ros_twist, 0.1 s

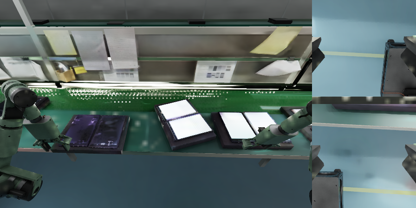R 503 -444 140, 28 2 -96, 2 -100 -1, 75. L 500 452 142, 0 -1 -100, 2 -100 1, 75. Base. Head 0 39. Camera 100 2 731, 78 0 -63, 0 -100 -1

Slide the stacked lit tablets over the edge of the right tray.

right_twist: {linear: {x: 0.000, y: 0.000, z: 0.000}, angular: {x: 0.00, y: 0.00, z: 0.00}}
right_gripper: {position: 0.075}
left_twist: {linear: {x: 0.000, y: 0.000, z: 0.000}, angular: {x: 0.00, y: 0.00, z: 0.00}}
left_gripper: {position: 0.075}
cmd_vel: {linear: {x: 0.042, y: -0.034}, angular: {z: 0.00}}
head: {pan: 0.00, tilt: 0.00}
